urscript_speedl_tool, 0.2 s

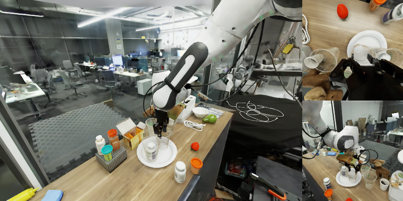R 41 445 554, 1 100 0, -52 1 -85, 51. Camera 541, -2 40 92, 100 5 0

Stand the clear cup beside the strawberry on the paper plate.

speedl(in_tool([0.002, 0.001, 0.003, 0.00, 0.00, -0.02]), a=5)
rq_move(105)
